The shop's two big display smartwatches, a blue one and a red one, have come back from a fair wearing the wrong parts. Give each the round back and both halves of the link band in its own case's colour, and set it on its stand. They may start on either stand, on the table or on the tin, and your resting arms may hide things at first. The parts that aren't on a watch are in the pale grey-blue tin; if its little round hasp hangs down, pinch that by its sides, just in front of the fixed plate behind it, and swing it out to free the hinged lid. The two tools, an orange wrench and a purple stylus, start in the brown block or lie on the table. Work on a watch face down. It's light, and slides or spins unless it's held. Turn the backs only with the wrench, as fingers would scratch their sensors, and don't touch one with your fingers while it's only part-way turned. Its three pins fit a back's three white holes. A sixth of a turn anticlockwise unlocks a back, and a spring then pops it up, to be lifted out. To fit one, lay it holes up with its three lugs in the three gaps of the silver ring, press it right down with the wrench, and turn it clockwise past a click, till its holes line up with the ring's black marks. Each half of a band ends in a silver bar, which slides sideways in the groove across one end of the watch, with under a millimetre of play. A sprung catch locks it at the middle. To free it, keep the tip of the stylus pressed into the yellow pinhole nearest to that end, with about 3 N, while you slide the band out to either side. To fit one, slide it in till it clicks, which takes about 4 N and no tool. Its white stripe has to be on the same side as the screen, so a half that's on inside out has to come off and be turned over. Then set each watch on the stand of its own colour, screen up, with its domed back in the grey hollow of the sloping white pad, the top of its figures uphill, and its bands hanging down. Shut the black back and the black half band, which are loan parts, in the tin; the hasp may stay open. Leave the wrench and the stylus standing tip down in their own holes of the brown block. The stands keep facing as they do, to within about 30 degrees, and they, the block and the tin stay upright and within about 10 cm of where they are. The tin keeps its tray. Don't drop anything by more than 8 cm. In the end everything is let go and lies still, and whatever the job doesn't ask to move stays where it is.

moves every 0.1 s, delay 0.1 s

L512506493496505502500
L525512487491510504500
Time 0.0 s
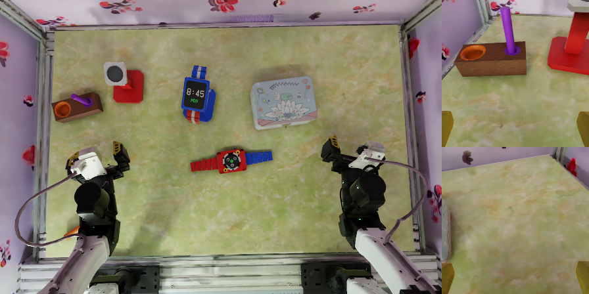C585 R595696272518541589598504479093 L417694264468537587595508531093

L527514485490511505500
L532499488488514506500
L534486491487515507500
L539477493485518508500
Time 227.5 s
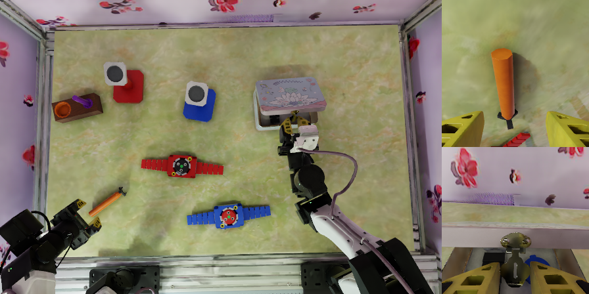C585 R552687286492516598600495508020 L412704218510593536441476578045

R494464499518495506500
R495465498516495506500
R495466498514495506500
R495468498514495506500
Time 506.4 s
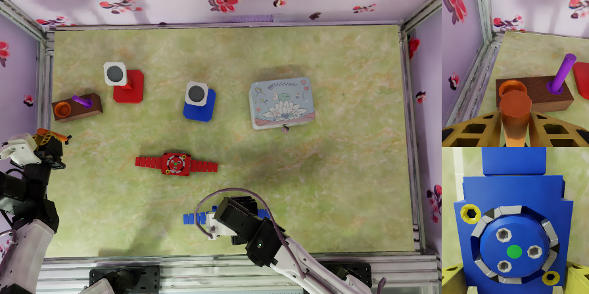C585 R514706215477597503493496600066 L388685273490537592599495512019

L497481504507500505490
L498485502505500504490
L499489501503500502490
L499492500
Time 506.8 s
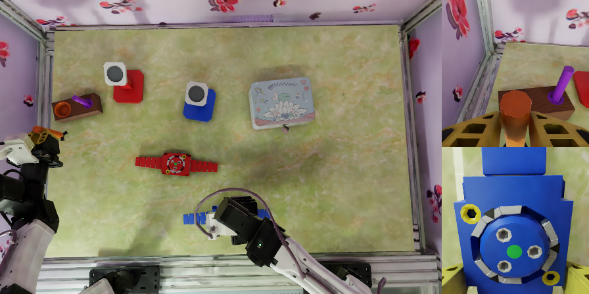C585 R514706215477597503493496600066 L387681274490532594599498512019

L499494500
L500497500
hold
hold
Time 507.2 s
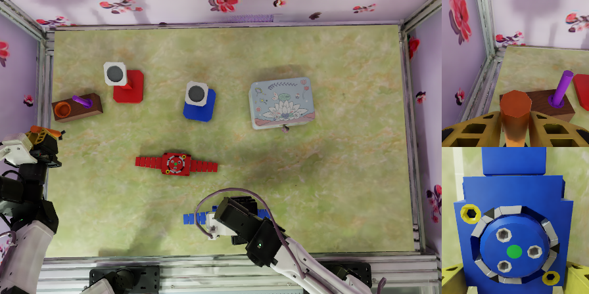C585 R514706215477597503493496600066 L387680274489530595599499512019

hold
L500500511
L500500523500501501490
L498499532
L496502539
L495508536
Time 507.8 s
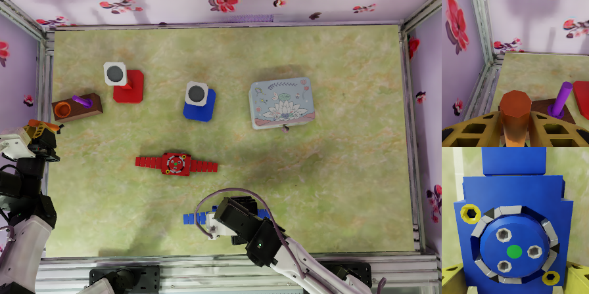C585 R514706215477597503493496600066 L387677279491528596600501509019

L494511531498497500490
L493512526497496499490
L493513518497496499490
L493512517497496499490
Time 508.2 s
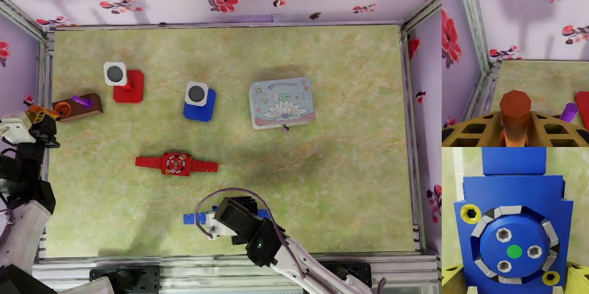C585 R514706215477597503493496600066 L387677287492527596600502507019

L494513516496496498490
L494513517496496498490
L495515517496496498490
L495517513495496497490
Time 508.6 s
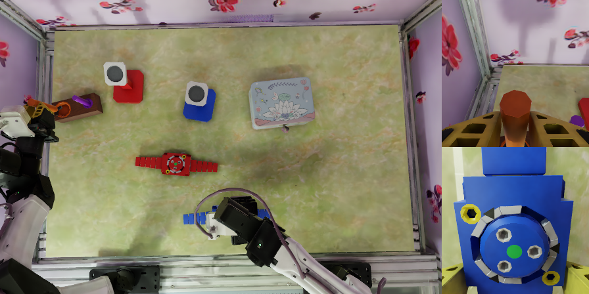C585 R514706215477597503493496600066 L386675290492525596600503508019

L495521511494496497490
L496523510494496496490
L496523509494496496490
L496522508494496496490
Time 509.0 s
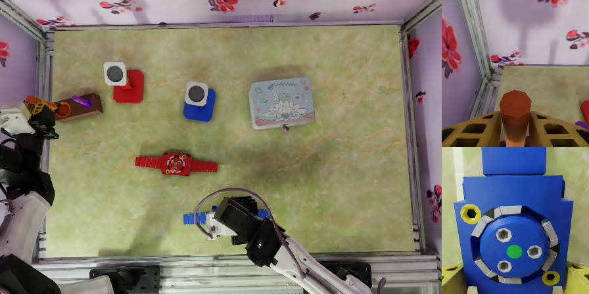C585 R514706215477597503493496600066 L386676292491526596600503508019

L496519507494497497490
L496518507495497497490
L496518507495497497490
L496519506494497497490
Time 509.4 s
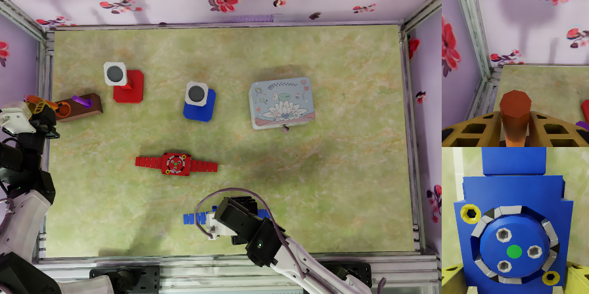C585 R514706215477597503493496600066 L386677293491526596600503508019

L497517504495497497490
L498511501496498498490
L499505501
hold
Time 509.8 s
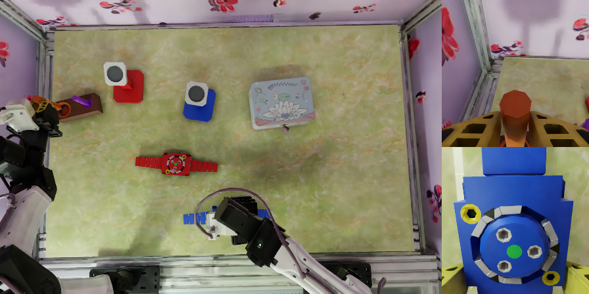C585 R514706215477597503493496600066 L385682294490531595599501510019

hold
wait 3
L501502500
L501505500499500499490
L501506500
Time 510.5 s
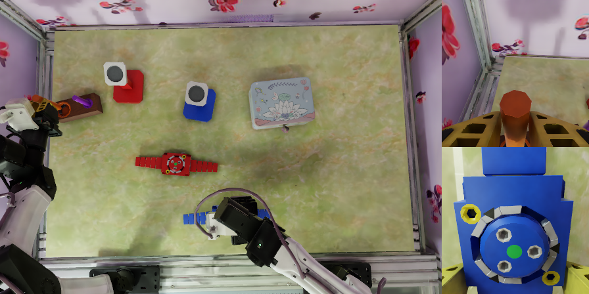C585 R514706215477597503493496600066 L385682294489532594599501511019

L501507500
L500506500
L500506500499500499490
L500505500
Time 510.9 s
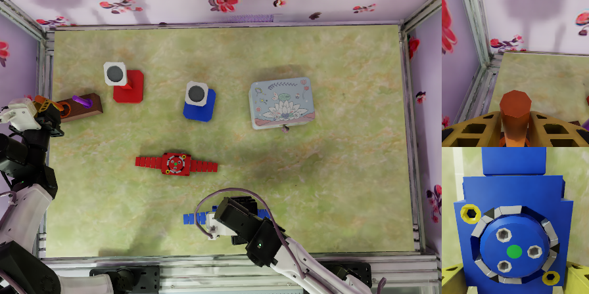C585 R514706215477597503493496600066 L385684294490533594599500511019

L500504500
L499504501
L499504501500500500490
L500502501
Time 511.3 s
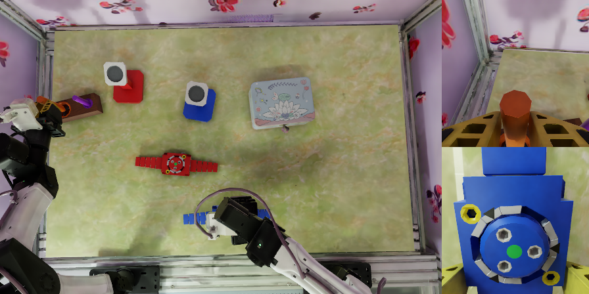C585 R514706215477597503493496600066 L385686294490534593599499511019

hold
hold
hold
hold
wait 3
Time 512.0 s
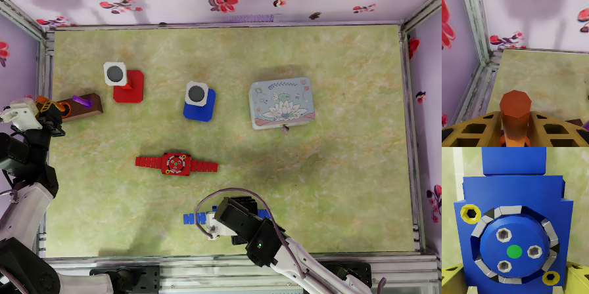C585 R514706215477597503493496600066 L385686294490534594599499511019

hold
hold
hold
L500501499499500500534
L500501499499500500534
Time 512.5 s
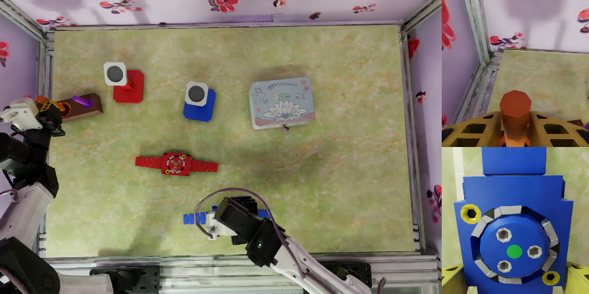C585 R514706215477597503493496600066 L385686294490534594599499511024

L500501499499500500523
hold
hold
hold
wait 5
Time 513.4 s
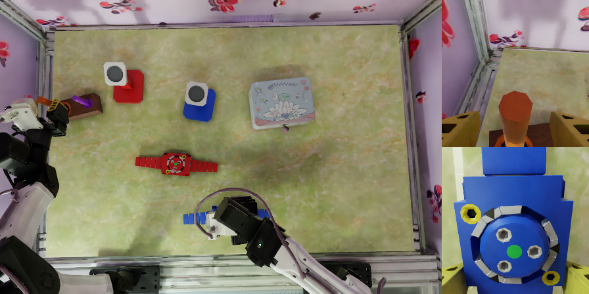C585 R514706215477597503493496600066 L385687294490534593599499511051

hold
L500497500
L500497500
L499496500
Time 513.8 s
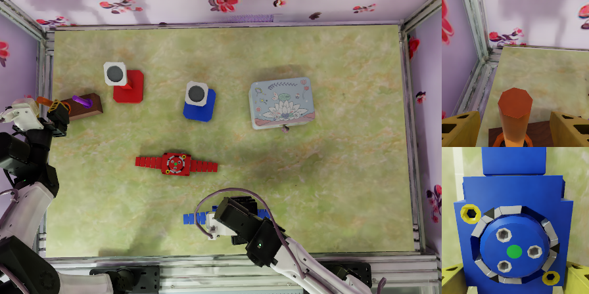C585 R514706215477597503493496600066 L385687294490535593599499511051

L500496500
L500496500
L500496500
L500496500
L500496500
L500496500
L500496500
L500496500
R501491499496505505490 L498491488502499501500
R501483497491511509490 L497486476502497501500
R502475498486515512490 L500484467502497501500
R502469500484517514490 L499486463502496501500
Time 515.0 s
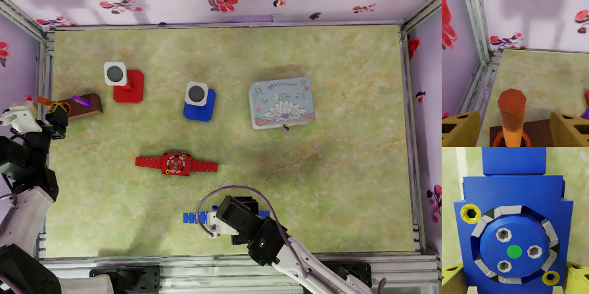C585 R514705216473596500498500600066 L386683291489533594599500512051

R502467499482517515490 L499484471503497501500
R502467497481516515490 L500481478504498502500
R500464497481516515490 L510482484503501499540
R499462497481516516490 L521487485502504496540
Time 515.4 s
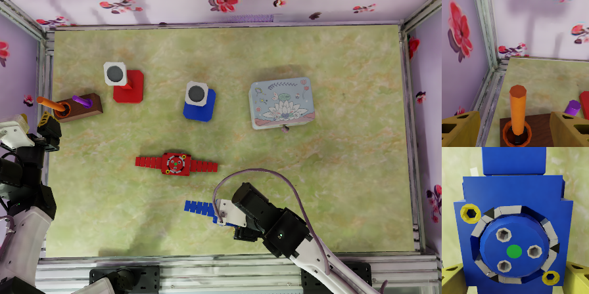C585 R516698218460591493517515597066 L386674283485528595599502515061

R498463497482515516490 L533500482497507490522
R496462498483513516490 L541513479493509485500
R496466497486511514490 L543520481491511483500
R496466497486511513490 L546520480489512480500
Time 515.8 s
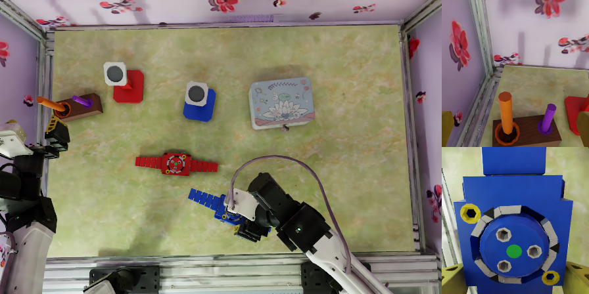C585 R516691219448584487530533590066 L393667278489526596599499512092

R496464498486511514490 L547517478488513478500
R497467499488510513490 L542516480489512480500
R497466500487510514490 L544514479489513479500
R497464500486511515490 L547516477487513477500
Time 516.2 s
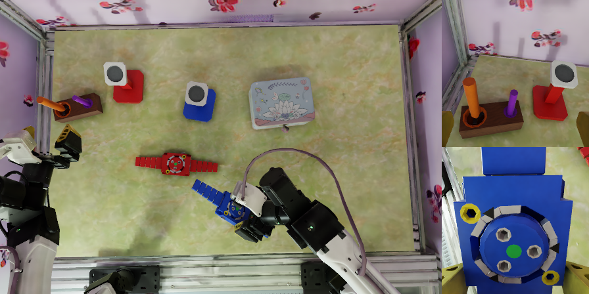C585 R517685220439577485537546581066 L403665273501531595599486504092

R497468500488509514490 L542518479487512479500
R497466500488510515490 L545515478487513478500
R496465500488511516490 L546515477487514477500
R496469500490509514490 L541514480488512479500
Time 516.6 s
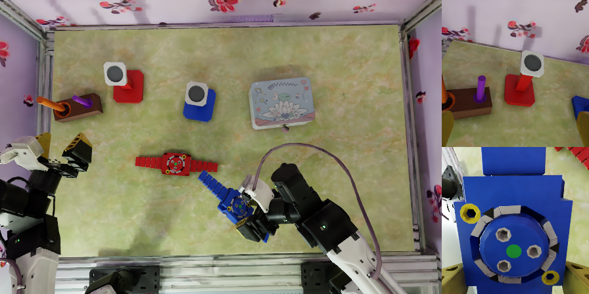C585 R517679221430570484543558569066 L414664269515535592596471496092

R497469502489510515490 L544511478488513479500
R497469503488510516490 L546509477487514478500
R498472502490509514490 L540510480488512480500
R498469502490509515490 L543507479488513479500
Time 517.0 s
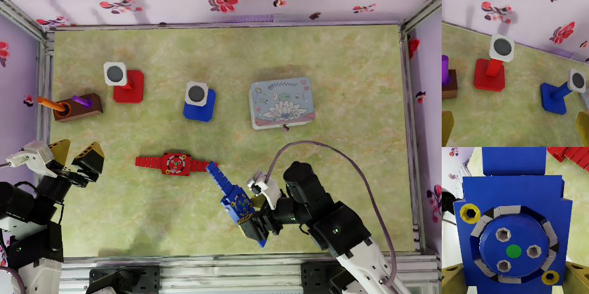C585 R517673223422561487545570556066 L424663264529538588589456489092

R497466503489510517490 L545504477488513477500
R497470503491508515490 L539504480489512480500
R498468504491509516490 L541503478488513479500
R498465505490510517490 L543504477487514478500
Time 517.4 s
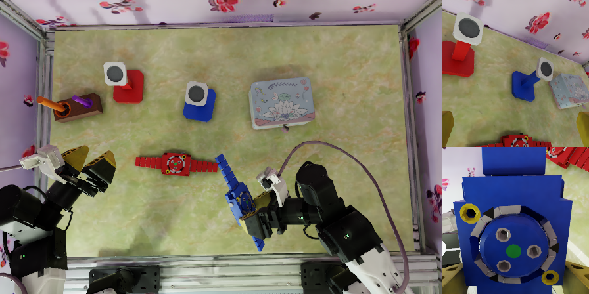C585 R518668224415552490544580541066 L435661260543537583581443484092

R499469504492509515490 L538505480488512480500
R499465505492510516490 L541502478488513479500
R498463505492510516490 L543503477487513478500
R499468505494508514490 L537506479487512481500
